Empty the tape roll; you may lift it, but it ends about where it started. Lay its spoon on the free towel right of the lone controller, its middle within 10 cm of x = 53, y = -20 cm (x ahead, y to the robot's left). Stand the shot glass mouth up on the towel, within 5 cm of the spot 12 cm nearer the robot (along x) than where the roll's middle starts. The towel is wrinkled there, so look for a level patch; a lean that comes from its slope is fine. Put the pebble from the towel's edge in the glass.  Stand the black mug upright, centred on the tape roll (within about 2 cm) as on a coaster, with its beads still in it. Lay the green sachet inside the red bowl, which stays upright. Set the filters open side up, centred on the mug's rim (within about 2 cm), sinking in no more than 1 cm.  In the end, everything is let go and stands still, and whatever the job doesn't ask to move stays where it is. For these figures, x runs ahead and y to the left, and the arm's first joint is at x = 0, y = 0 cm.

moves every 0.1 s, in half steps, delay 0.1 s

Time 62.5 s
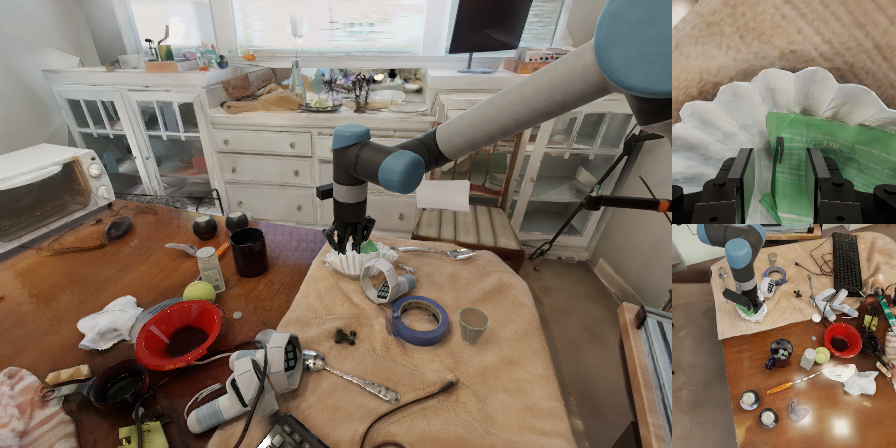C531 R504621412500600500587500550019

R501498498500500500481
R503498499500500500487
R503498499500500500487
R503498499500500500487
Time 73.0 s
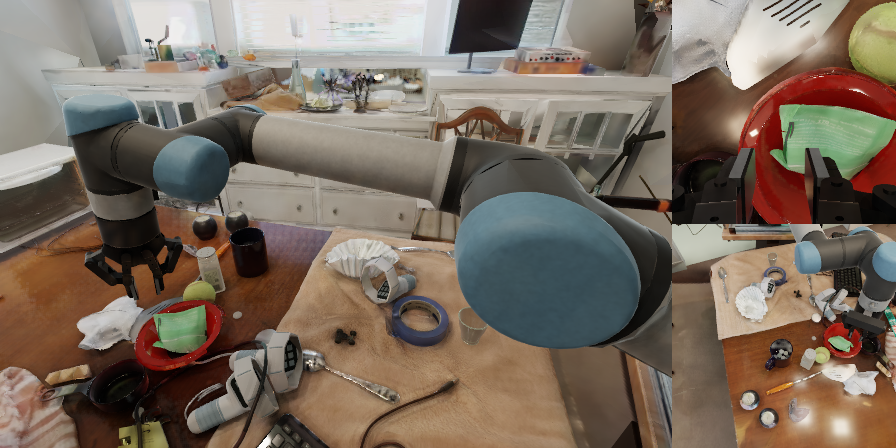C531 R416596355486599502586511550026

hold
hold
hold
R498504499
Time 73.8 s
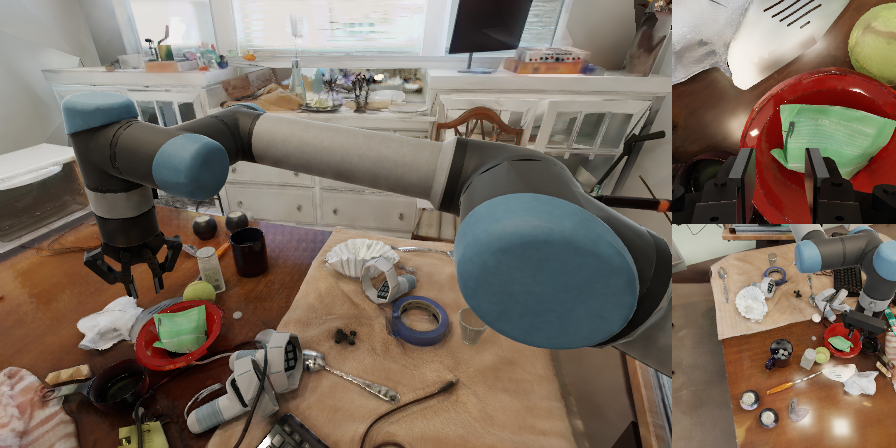C531 R416595355486599502586511550026

R501506498
R501504498
hold
hold
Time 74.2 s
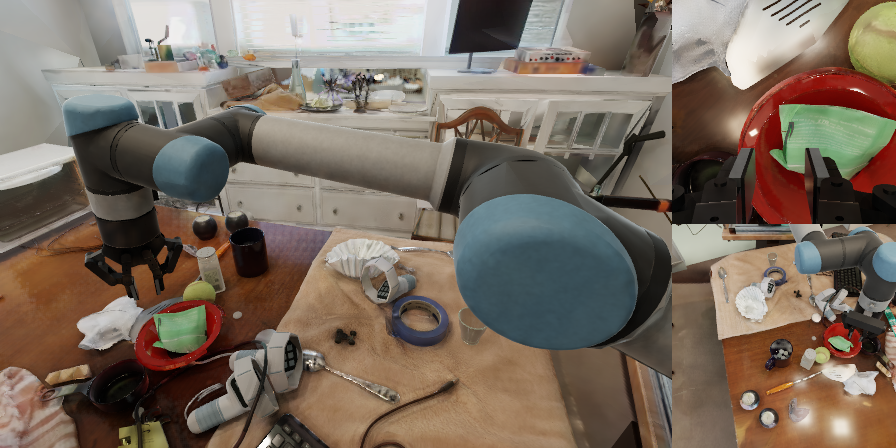C531 R416596355487599502586510550026

hold
hold
hold
R500496500
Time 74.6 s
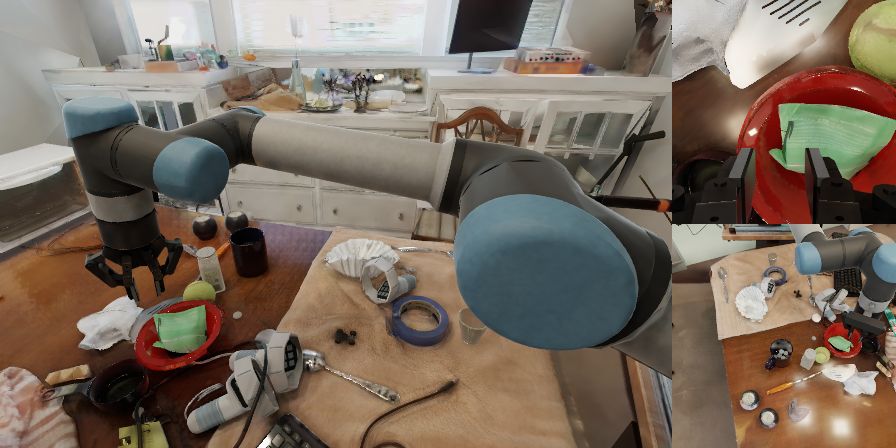C531 R416597355487599502586510550026

R500496500
R532496580498520496500
R619498748495562487500
R617498744495562487500
R605498712493554488500
R677500788492578483500
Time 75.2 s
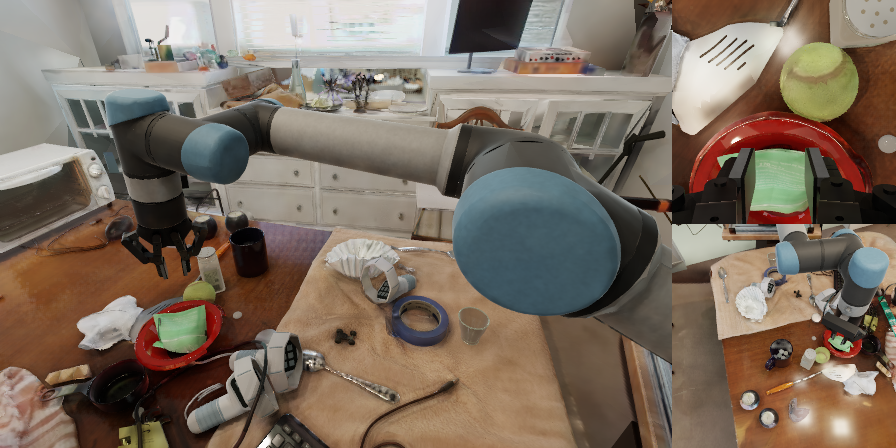C531 R426597377491600502594507532026

R645500724493562486500
R620500679493550488500
R631500677493550488500
R596498626496536492500
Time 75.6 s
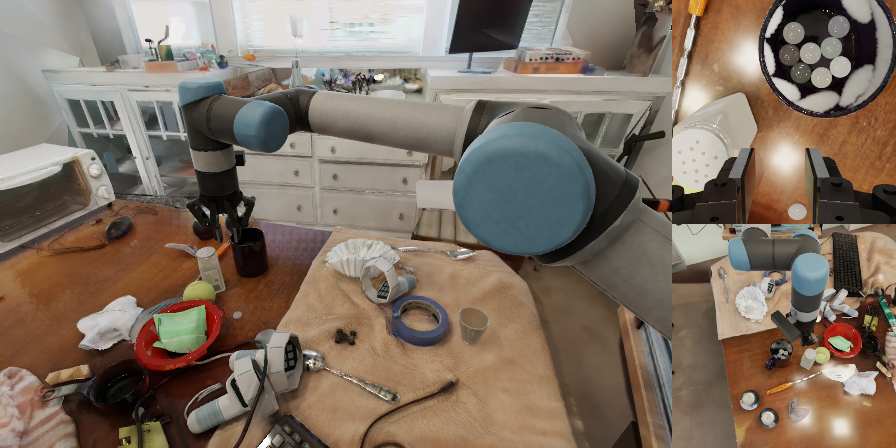C531 R442597401497600501600503509026

R572498593497526493500
R545498558498516496500
R526498532499508497500
R515498517
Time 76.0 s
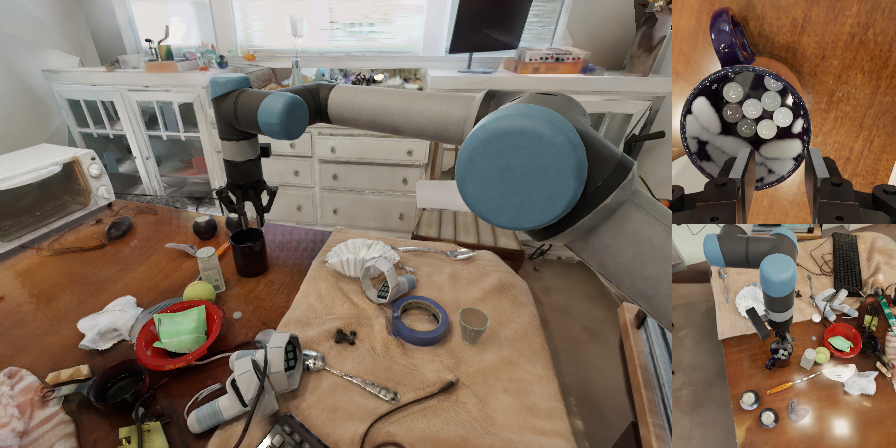C531 R450597411500600500600500498026

R509498511
R507498507
R504498505
hold
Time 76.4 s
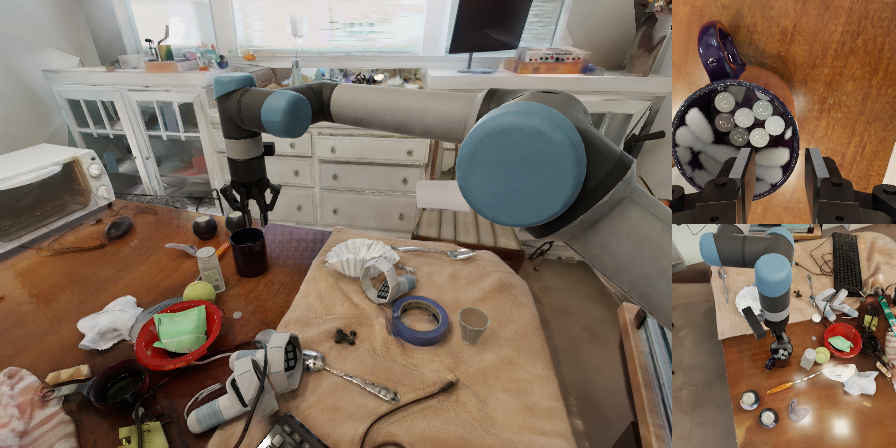C531 R451597413500600500600500497026

hold
hold
R497500498
R497500498
R497500498
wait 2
R498502496
R498502496
R499504497
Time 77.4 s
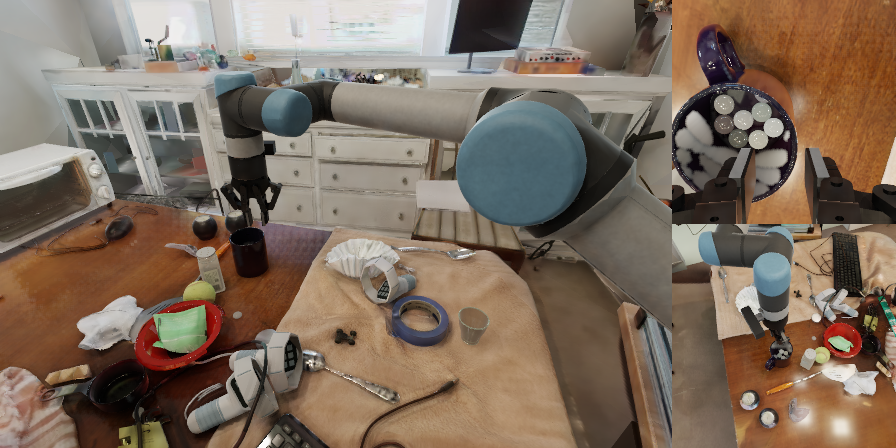C531 R451596413500600500600500497026

hold
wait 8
R506504499
R513512499
R513520499
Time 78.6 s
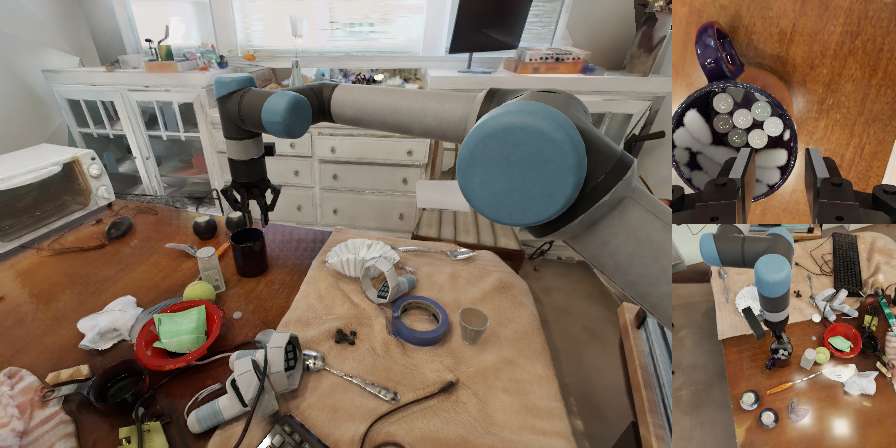C531 R451597412500600500600500498026

R513526499
R511530502
R508534503
R505534503
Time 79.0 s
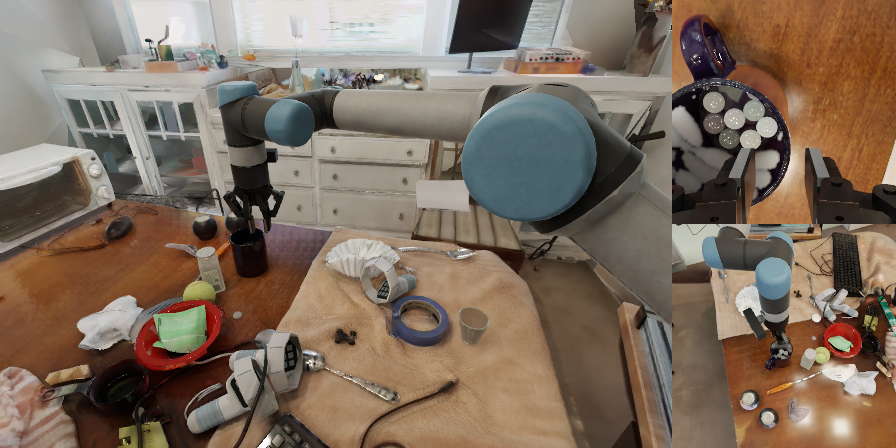C531 R452602412501600500600499498026

R504536505
R504536505
R503536507
R503536507
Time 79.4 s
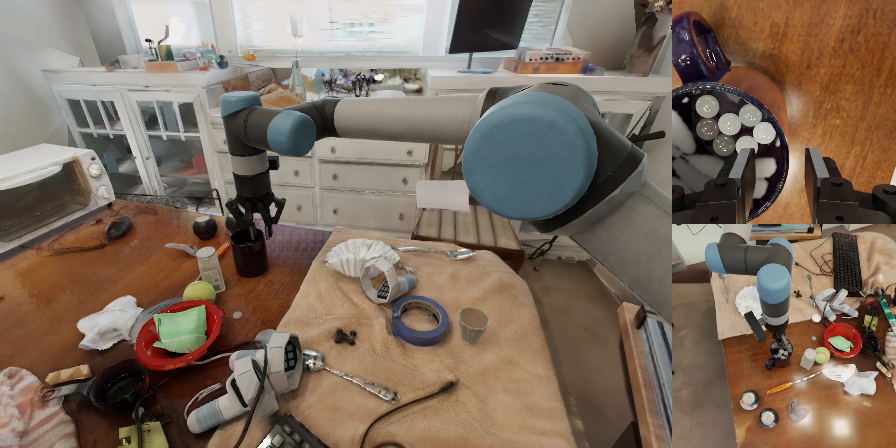C531 R452606412500600500600500498026

R503536507
R504532505
R504528505
R504522505500502500474
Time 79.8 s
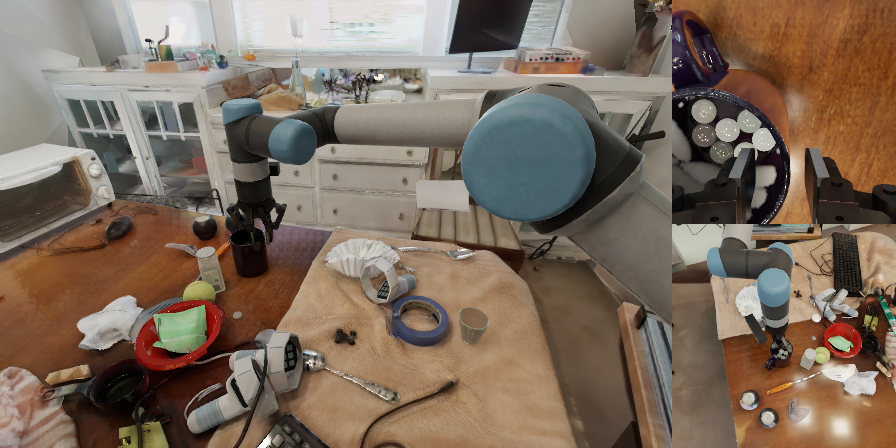C531 R452609412500600500600500498026

R504516505500502500474
R504512505500502500474
R504508505
R504506505500502500482
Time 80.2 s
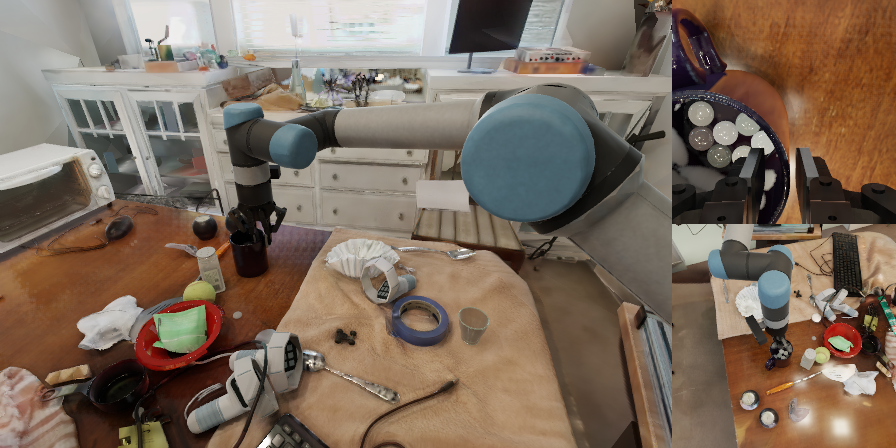C531 R452610412500600500600500498007

R502504504498502499493
R502504504498502499493
R502504504498500499493
R502504504
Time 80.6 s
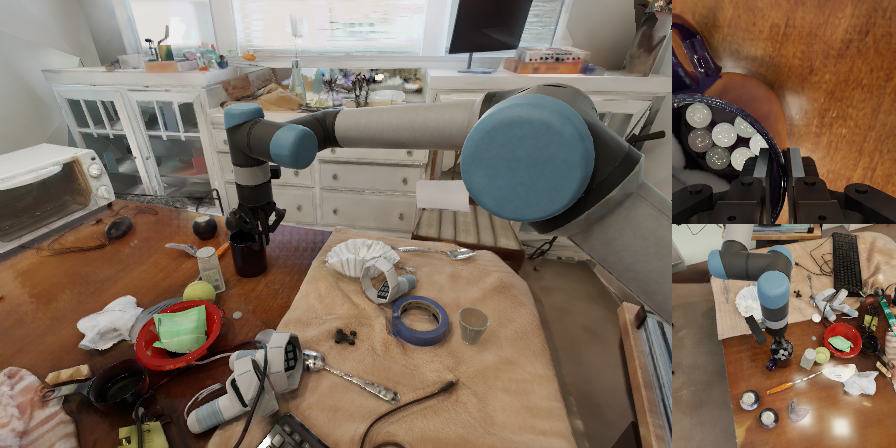C531 R452610412500600500600500497007

R503504502
R503504502
R503504502
R503498502
R503492502
R507476500
R511458498
R519416494
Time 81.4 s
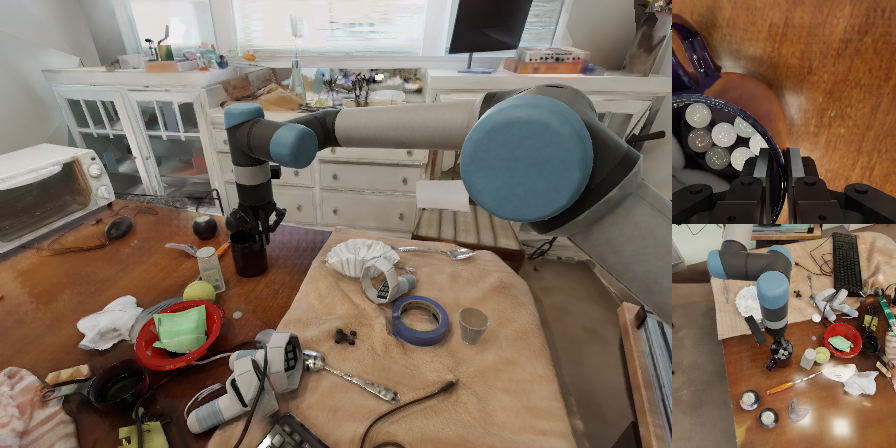C531 R453610412500600499600500497007

R526374491
R524380490
R520396492
R512426496
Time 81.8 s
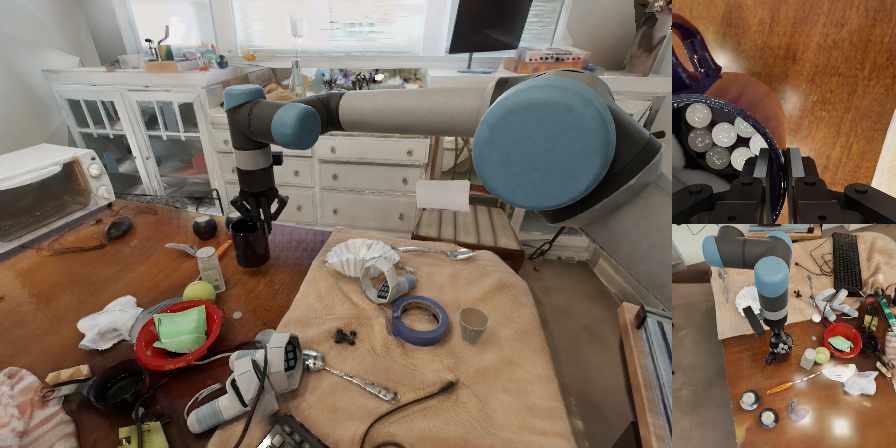C531 R456599410501600499600499497007

R507450500
R503464502
R501474503
R501478503
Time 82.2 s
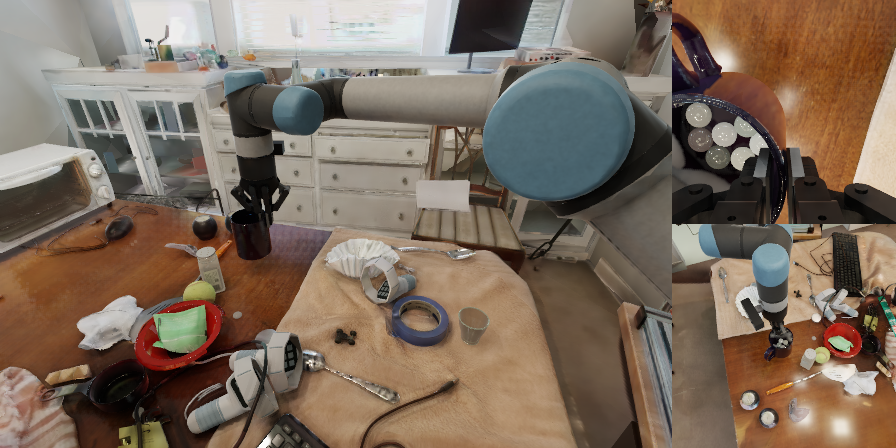C531 R457595410501600499600499497007

R499480502
R499482502
R499486502
R499492502
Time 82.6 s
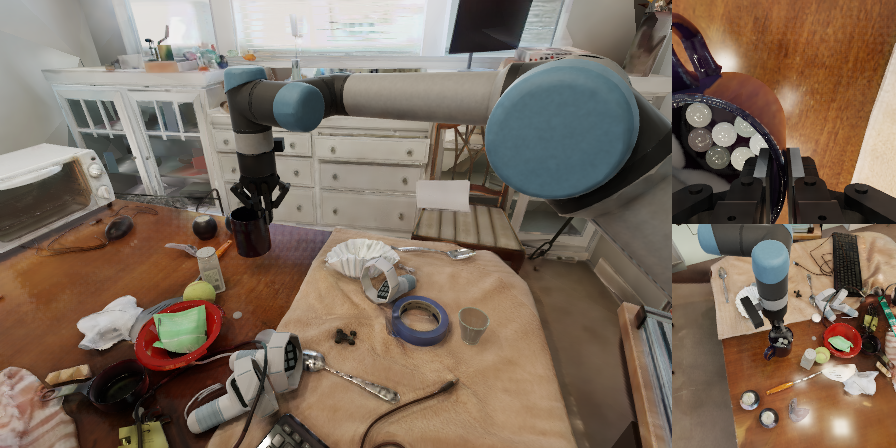C531 R457593410500600499600500497007

hold
hold
hold
R500504500
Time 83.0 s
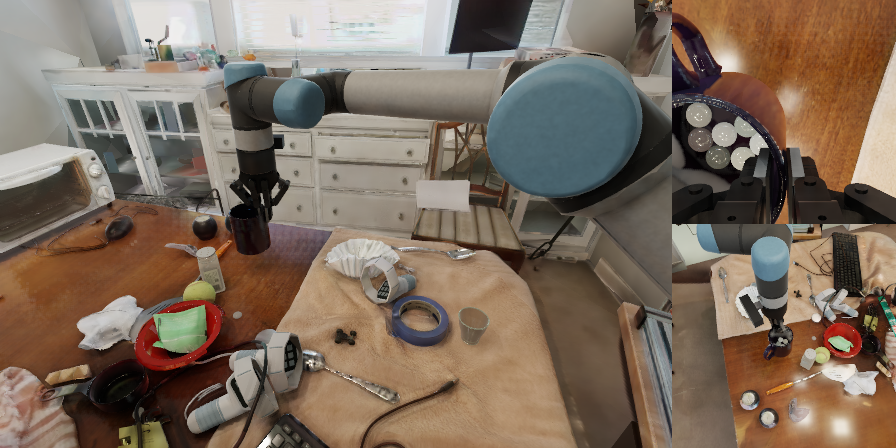C531 R457592410500600500600500497007

R500504500
R500504500
R500504500
R500504500
R500506500
R500506500
R500506500
R500504500
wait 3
